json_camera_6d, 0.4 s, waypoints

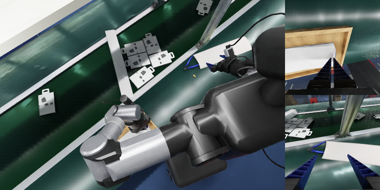R 435 -214 1020, -41 -48 78, 87 -47 17, 103. L 19 186 953, 31 36 88, 75 -66 1, 9. Camera 1004, 0 -30 -95
{"right": {"position": [0.435, -0.214, 1.020], "rotation": [-0.283, -0.743, -0.606, 0.868, -0.468, 0.168], "gripper": 0.103}, "left": {"position": [0.019, 0.186, 0.953], "rotation": [-0.580, -0.659, 0.478, 0.753, -0.658, 0.006], "gripper": 0.009}}

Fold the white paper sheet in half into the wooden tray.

{"right": {"position": [0.435, -0.214, 1.020], "rotation": [-0.283, -0.743, -0.606, 0.868, -0.468, 0.168], "gripper": 0.103}, "left": {"position": [0.017, 0.186, 0.953], "rotation": [-0.581, -0.659, 0.477, 0.753, -0.658, 0.008], "gripper": 0.028}}
